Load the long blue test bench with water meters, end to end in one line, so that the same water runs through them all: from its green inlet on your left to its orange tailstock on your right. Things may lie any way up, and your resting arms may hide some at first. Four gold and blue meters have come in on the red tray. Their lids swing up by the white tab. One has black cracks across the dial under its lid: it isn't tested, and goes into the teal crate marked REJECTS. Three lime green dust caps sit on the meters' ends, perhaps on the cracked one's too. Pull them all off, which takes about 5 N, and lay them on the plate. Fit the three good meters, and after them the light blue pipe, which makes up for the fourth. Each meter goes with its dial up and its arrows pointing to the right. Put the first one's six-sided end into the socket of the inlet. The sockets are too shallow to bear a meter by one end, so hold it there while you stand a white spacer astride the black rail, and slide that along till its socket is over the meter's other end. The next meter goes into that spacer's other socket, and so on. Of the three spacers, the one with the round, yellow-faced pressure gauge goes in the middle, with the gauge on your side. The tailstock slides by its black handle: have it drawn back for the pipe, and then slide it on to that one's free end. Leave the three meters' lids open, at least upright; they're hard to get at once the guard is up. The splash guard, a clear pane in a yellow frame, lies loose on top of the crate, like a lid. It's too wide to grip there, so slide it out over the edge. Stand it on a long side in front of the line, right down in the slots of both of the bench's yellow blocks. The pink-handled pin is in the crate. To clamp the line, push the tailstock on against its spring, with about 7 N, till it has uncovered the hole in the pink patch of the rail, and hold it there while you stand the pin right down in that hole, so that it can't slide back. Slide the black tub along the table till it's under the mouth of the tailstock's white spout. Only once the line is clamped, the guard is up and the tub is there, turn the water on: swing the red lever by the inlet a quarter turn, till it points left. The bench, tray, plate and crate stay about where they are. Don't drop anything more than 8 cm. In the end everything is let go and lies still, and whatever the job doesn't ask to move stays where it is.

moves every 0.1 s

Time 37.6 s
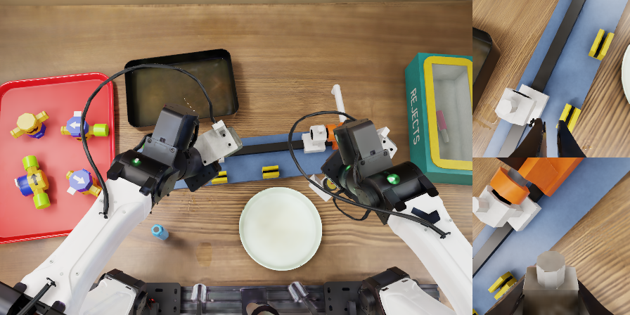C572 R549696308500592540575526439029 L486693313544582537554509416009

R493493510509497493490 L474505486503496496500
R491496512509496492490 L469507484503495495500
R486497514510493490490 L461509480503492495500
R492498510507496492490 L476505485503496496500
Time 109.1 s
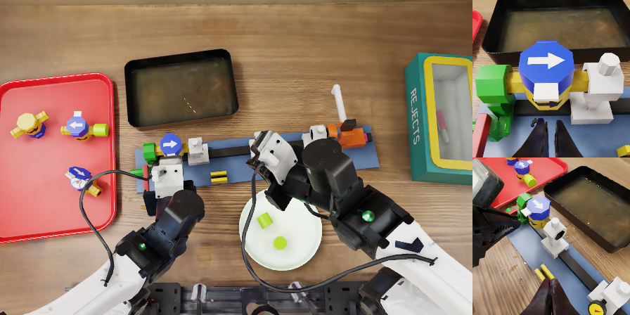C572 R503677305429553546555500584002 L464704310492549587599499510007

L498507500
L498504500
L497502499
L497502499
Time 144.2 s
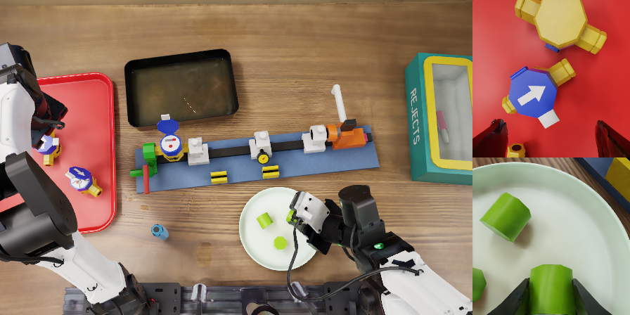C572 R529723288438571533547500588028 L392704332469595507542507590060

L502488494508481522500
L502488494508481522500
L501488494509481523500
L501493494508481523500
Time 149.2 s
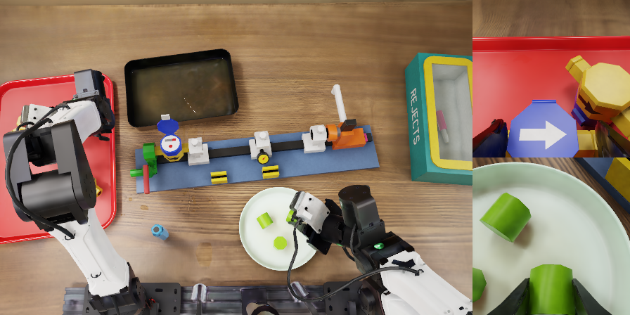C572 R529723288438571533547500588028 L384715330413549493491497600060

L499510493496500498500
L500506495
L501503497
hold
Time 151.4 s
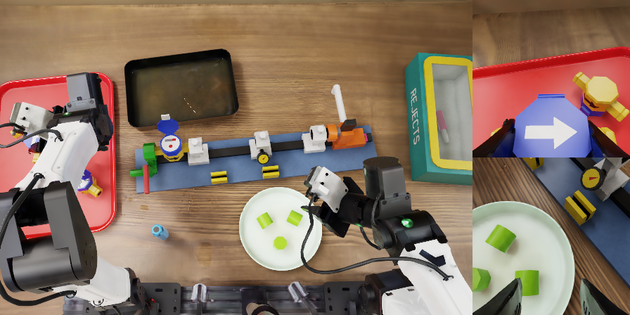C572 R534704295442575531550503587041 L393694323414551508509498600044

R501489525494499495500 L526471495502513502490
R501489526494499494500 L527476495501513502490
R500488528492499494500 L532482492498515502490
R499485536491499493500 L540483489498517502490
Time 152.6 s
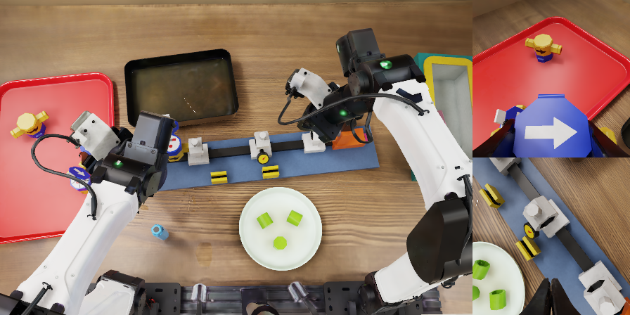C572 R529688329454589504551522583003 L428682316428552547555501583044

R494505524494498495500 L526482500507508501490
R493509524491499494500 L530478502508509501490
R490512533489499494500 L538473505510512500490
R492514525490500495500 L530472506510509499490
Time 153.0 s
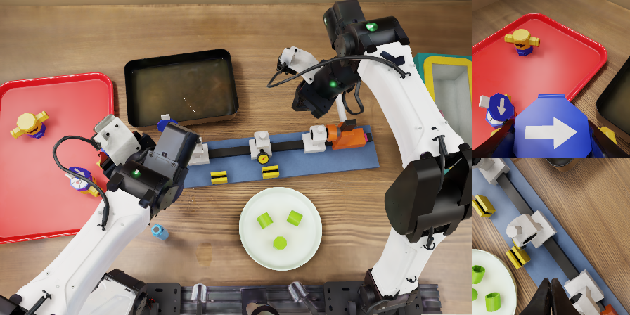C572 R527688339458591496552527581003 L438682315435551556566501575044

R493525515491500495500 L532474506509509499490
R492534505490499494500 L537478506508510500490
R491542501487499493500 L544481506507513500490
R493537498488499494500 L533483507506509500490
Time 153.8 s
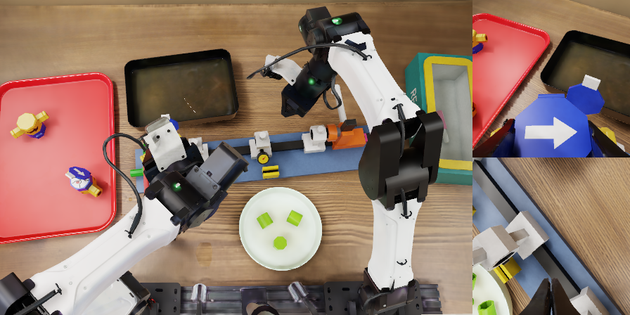C572 R524705340465592480555537575003 L461680316453551572584500555044

R501537480488500496500 L539486508505511497490
R501526485492499497500 L544487509505514498490
R501520487494499498500 L550488508504517498490
R501518487495499498500 L537488505503512500490
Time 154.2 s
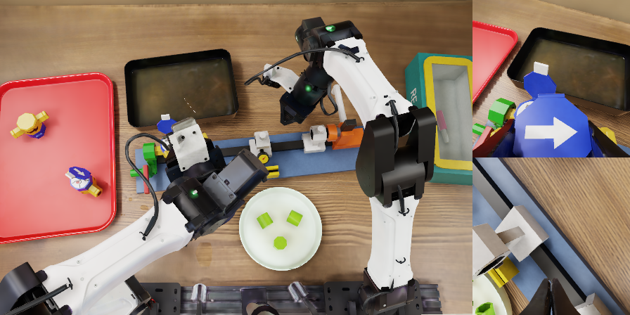C572 R524710338466591476556540573003 L473681317465550579591497542044

R500516488495499498500 L534497505501513502490
R500513488495499498500 L537504506501514502490
R500511489495499498500 L540512505499517504490
R500512489495499498500 L533523509498518506490
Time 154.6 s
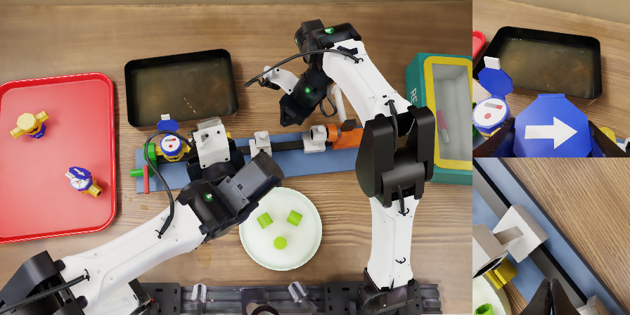C572 R524711338466591476556540573003 L485683320477549584595494529044

R501511490495499498500 L526529516498518506490
R501510491496499499500 L518527515497516507490
R501508494497499499500 L510529513496512509490
R501507496 L507527511497509507490
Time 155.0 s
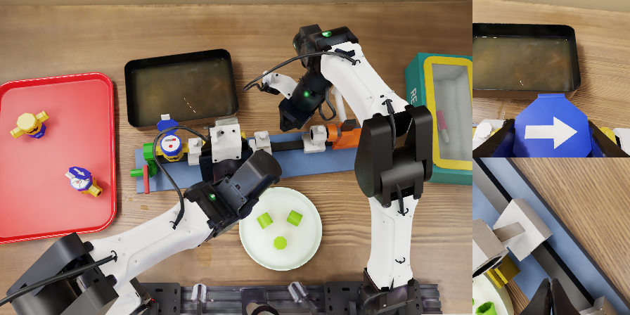C572 R524712336467591473556542572003 L491691324487549586598496517044

R500504499 L506526509498507505490
L504518506498505504490
L503515504499503503490
L502511504
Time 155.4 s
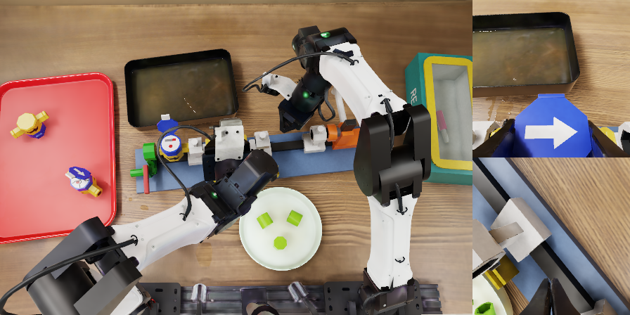C572 R524714336468590472556542572003 L492699327490550586599500512044

L501511503
L500510503
L501508503
L501506503
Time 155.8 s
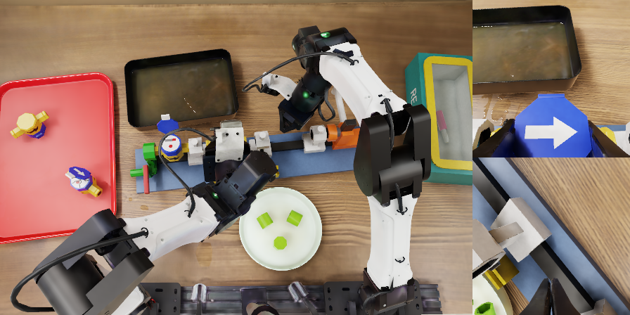C572 R524714336468590472556542572003 L492703327490550586599500511044

L498503502
L495501501
L496499501
L499497501
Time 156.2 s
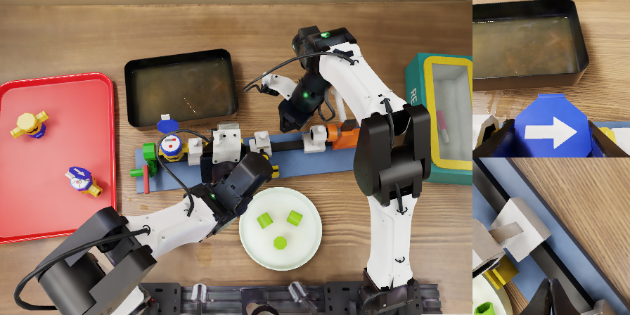C572 R524714335468590472556542572003 L490705327489551585599502511044

L502494502
L502494502
L501495502
L501495502
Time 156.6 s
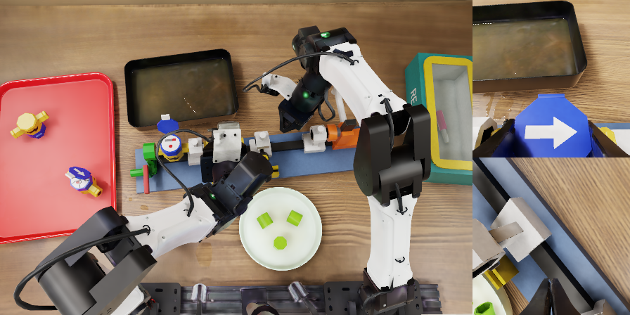C572 R524714335468590472555542572003 L490704327490551586599501511044

L500496501
L501496501
L501496501
L501497500
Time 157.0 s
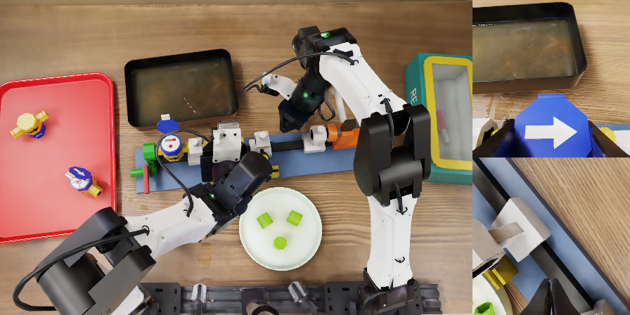C572 R524714335468590472555542572003 L490704327490550586599501511044

L500498500
hold
hold
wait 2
R498506499 L497500499
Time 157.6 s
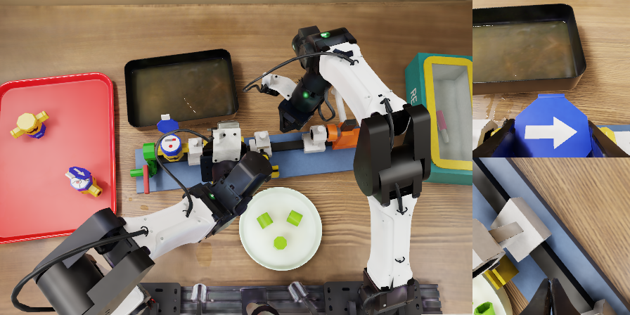C572 R524714336468591472555542572003 L490703328490550586599501511044

R497513498 L494500498501500499490
R495519493499500501500 L492501497
R495520488496501501500 L492503497
R496515489496501501500 L494503498
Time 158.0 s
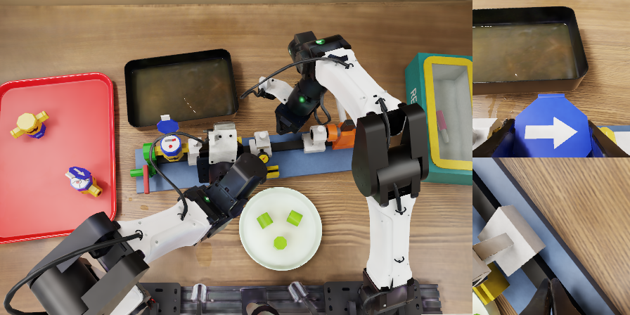C572 R523718336468591474554541574003 L489703327491549587599498511044

R497512491497502501500 L494502499499501503490
R498511492497502500500 L496501500499501503490
R499511491497502500500 L496502500499502504490
R499511492497502500500 L496501500500502504490
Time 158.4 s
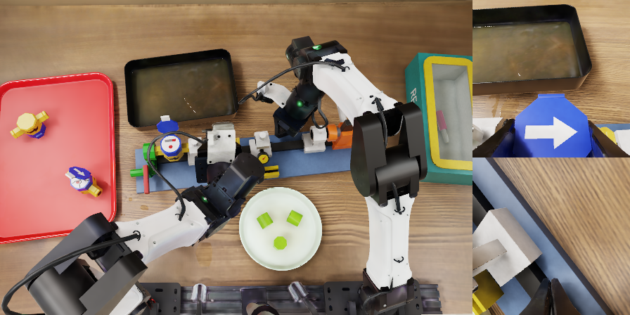C572 R522722335468591474554540574003 L488703327492549586600501509044

R500510492497502499500 L496501499500501504490
R500507493497502499500 L497501500500498499490
R500505493497502499500 L496500500501495493490
R501504493497502499500 L496500500500497498490
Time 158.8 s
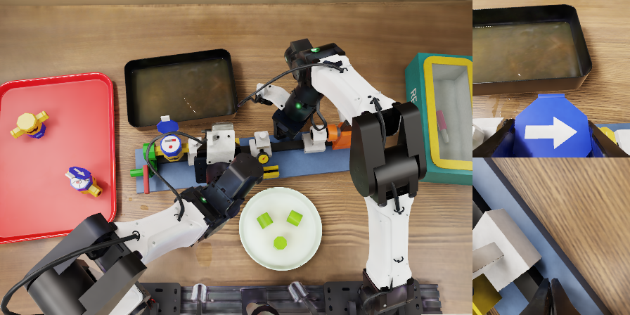C572 R522723335468591474554540574003 L488703327492549587600499510044

R501504494497502499500 L496501500500500503490
R501503496 L497501500500500502490
R501502497 L497502500500498499490
R501502497 L499502499500498499490
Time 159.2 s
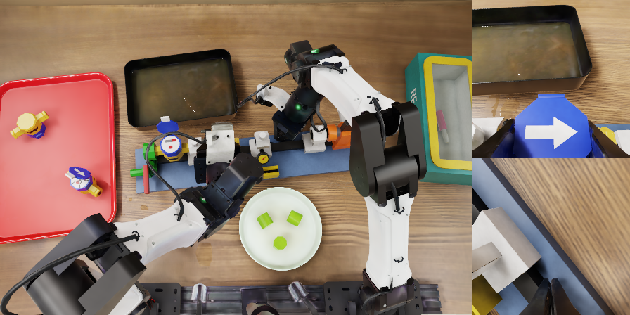C572 R522723334468591474555541573003 L488703327492549587600499510044

R501501497 L501502499500499501490
R500500498 L501502499
R500500498
hold
R500500498
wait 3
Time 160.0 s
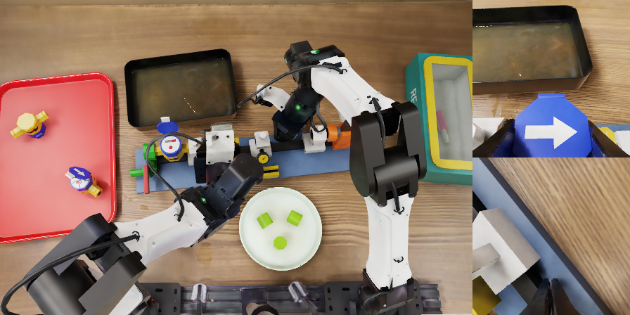C572 R522724334468591474555541573003 L488703327492549587599499510044

hold
hold
hold
hold
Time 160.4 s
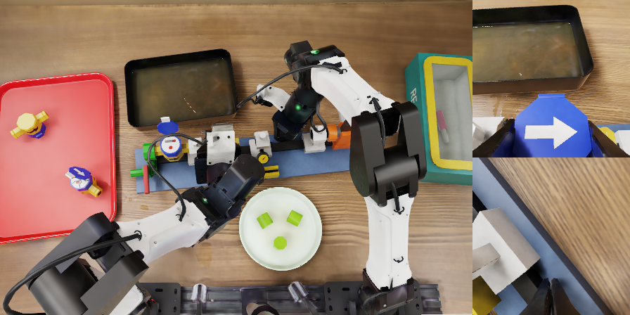C572 R522724334468591474555541573003 L488704327491549587599500511044

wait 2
R495500498
R489500497
R484500496
R479500495
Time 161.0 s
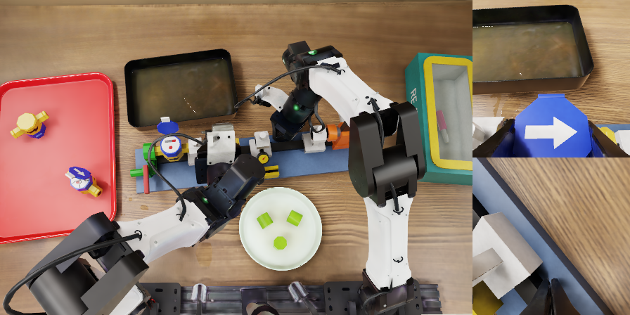C572 R521724334468591474556540572002 L488704327490549587599500511044

R477500495
R476499494498500501500
R475499494
R474499494498500503500
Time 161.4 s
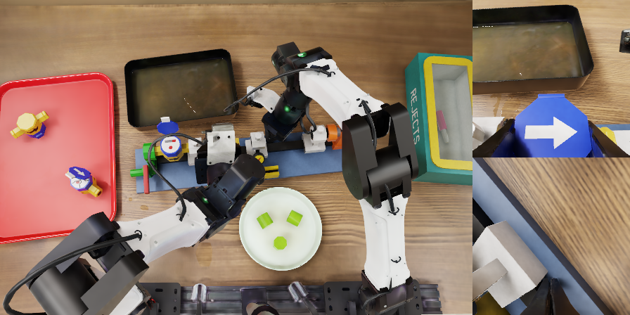C572 R516724334470592475557539572002 L488704327490549587599500511044

R479498495498499503500
R480498494498499503500
R479498495498499503500
R481498495498499503500
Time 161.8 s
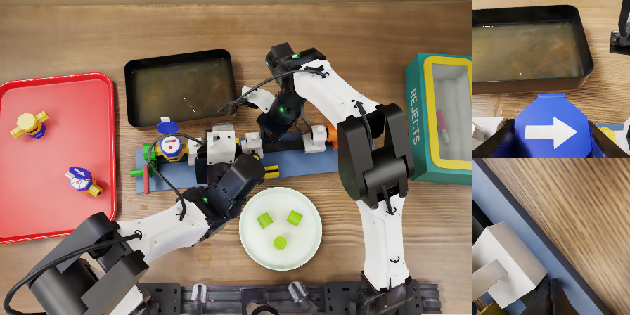C572 R514724333470592475557539572002 L488704327490549587599500511044

R480498494498499503500
R480498494498499504500
R481498495498499504500
R479498494498499504500
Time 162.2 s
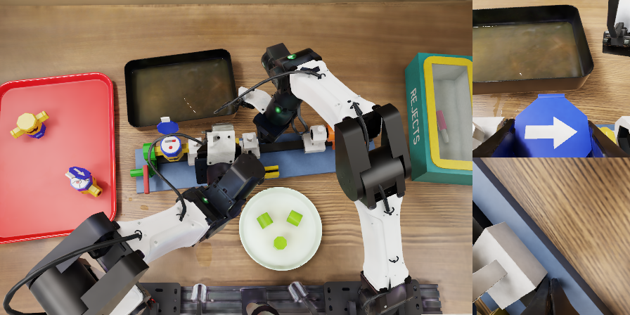C572 R512724333470592475558539572002 L488704327490549587599500511044

R478498494498499504500
R480497495498498504500
R482497495498498503500 L501500500500502502490
R485497495498498503500 L501500500499503504490
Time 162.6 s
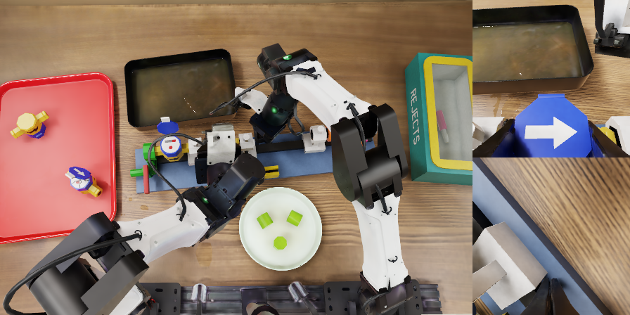C572 R510724333470592474558539572002 L488704327490549587599500511044

R486497495498499503500 L500500500500501499490
R487497495498499504500 L501499500501498494490
R487497495498499504500 L500500500500499498490
R488497496499499503500 L500500500500502502490
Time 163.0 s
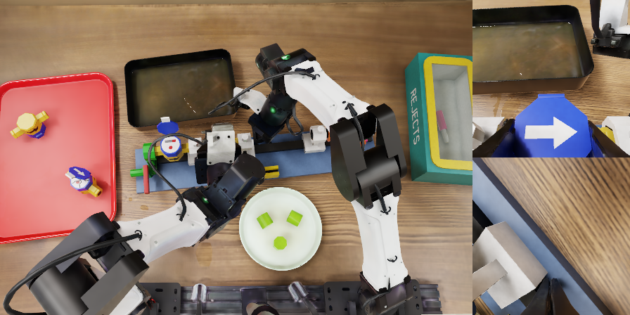C572 R510724333470592474557539572002 L488704327490549587599500511044

R490498496499499503500 L501500500500502501490
R490498496499499503500 L501500500500501500490
R490498496499499503500
R490498496499499503500
R490498496499499503500
R490498496499499503500
R490498496499498503500
R490498496499498503505
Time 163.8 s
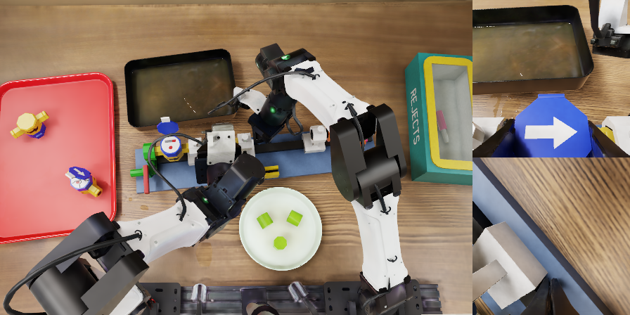C572 R510724333470592474558539571002 L488704327490549587599500511044

R490498496499498503500
R490498496499498503500
R490498496499498503500
R490498496499498503500
R490498496499498503500
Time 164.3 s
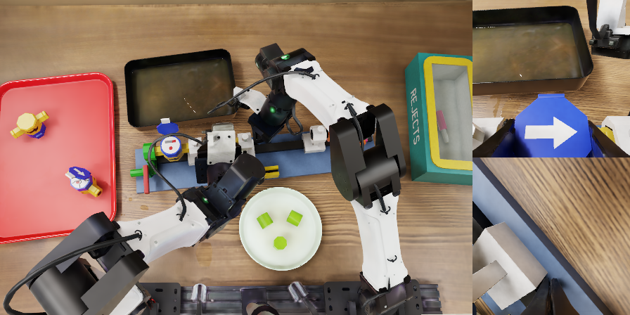C572 R509724333470592474558539571002 L488703327490549587599500511044

R490498496499498503500
R490498496499499504500
R490496496499498503500 L499500501499498499490
R489494495499498503500 L499500502500495498490
R489495495499498503500 L499500502500495498490
R489495495499498504500 L500499502500496499490
R489495495499498504500 L500499501500498502490
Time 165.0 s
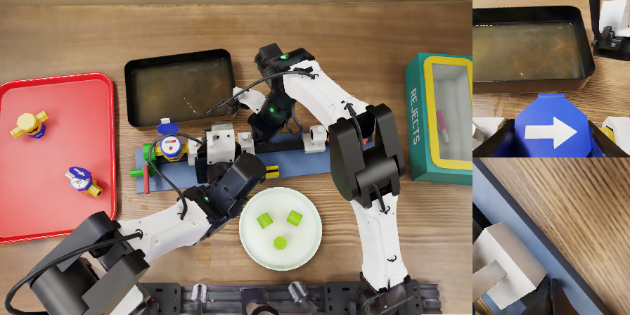C572 R510724333471592474558539571002 L488703327489549586599499513044

R489494495499498504500 L500499501499500504490
R489495495499498504500 L499499502500497500490
R489495495499498504500 L499500502501495495490
R489495495499498504500 L500500501501497499490
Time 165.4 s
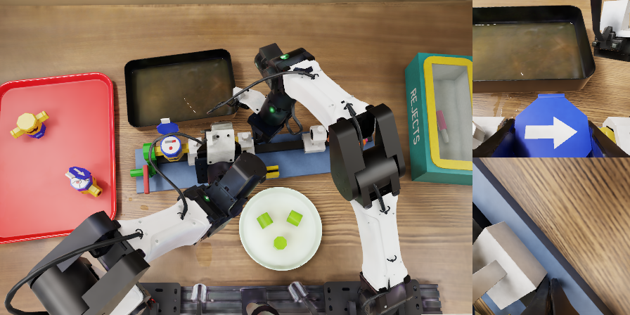C572 R510724333471592474558539571002 L488703327489549586599498514044

R489495495499498504500 L500500501500500504490
R489495495499498504500 L500500501500500503490
R489495495499498504500 L499500501500498501490
R489495495499498504500
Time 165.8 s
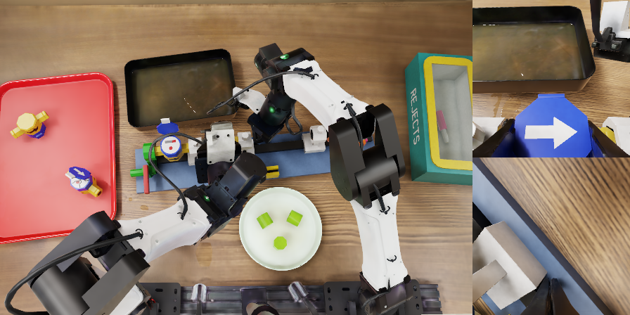C572 R509724333471592474558539571002 L488703327489549586599499514044

R489495495499498504500
R489495495499498504500
R489495495499498504500
R489495495499498504500
R489495495499498504500
R489495495499498504500
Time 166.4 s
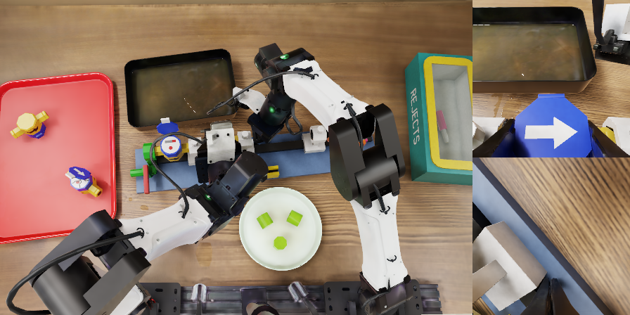C572 R509724333471592474558539571002 L487703327488549586599498515044

R489495495499498504500
R489495495499498504500
R489495495499498504500
R489495495499498504500
R489495495499498504500
R489495495499498504500
R494495496499498504500
R498495496499499504500
R501495496499499504500 L500501500499501501490
R502496496499499504500
R505496496499499504500
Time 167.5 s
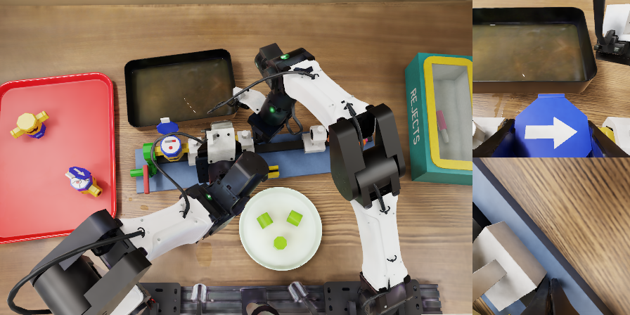C572 R509724333470592474558539571002 L487703328487549586599498516044

R508496496499499504500
R510496496499498503500
R513496496
R513497497
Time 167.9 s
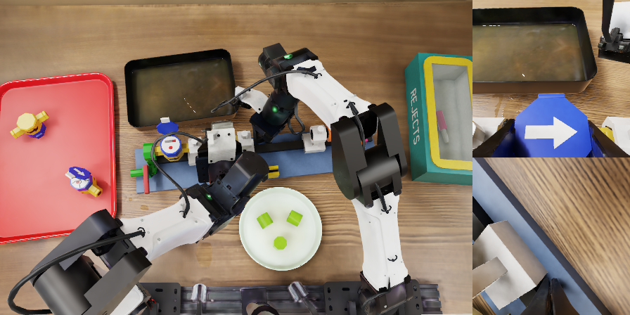C572 R510724333467590473556542571002 L488703328487549586599499515044

R512497497
R512497497
R512497497
R512497497
R512497497
R512497497
R512497497
R512497497
R512497497
R512497497
R512497497
R512497497
R510495496 L499501499500501500490
R507494495 L498501498501503500490
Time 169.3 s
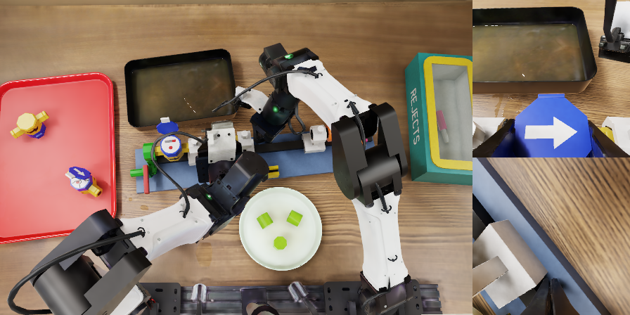C572 R510724333466590472555543572002 L488703328487549586599500515044

R506494495 L498501498500503500490
R505492495 L497502498
R503490495 L498502498
R503490495 L498502497
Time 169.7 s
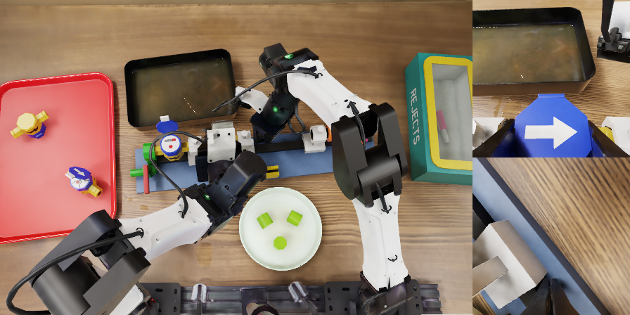C572 R510724333466590472555543572002 L488703328489549587599500513044

R503490496 L498502497
R503490496 L498502497
R503490496 L498502498
R503491496 L497501498
R503490496 L497501499
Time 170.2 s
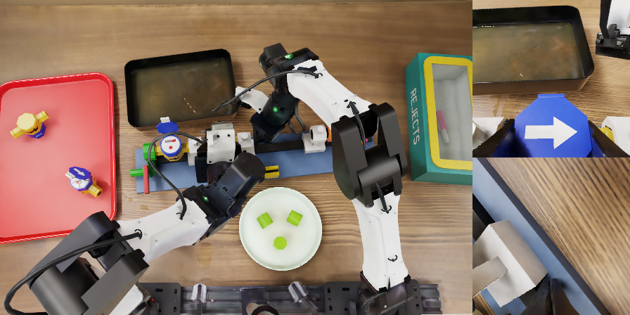C572 R510724333466590472555543572002 L488703327490549586599500511044

R503491496 L498501499
R503491496 L498500500
R503491496 L498500500
R503490496 L498500500
R503491496
R503490496
R503490496
R503490496
R503490496
R503490496
R502487499502500500500
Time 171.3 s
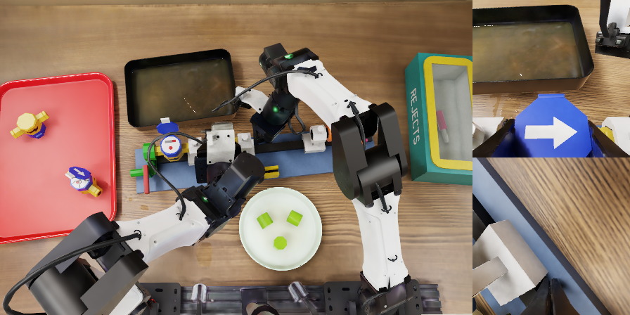C572 R510724333466590472555543572002 L488704327490549586599499511044

R501484503503501501500
R501484502503501501500
R501484502503501501500
R502487501502500501500
R502490500501500500500
R502492499
R502493499500501500500
R503493499
R502493499
R502493499
R502493499
R502493499
R502493499
R502492499
R502493499
R502493499
R502493499
R502492499
R502493499
R502493499
R512486498502500499500
R521480497504500498500
R524474495504500498500
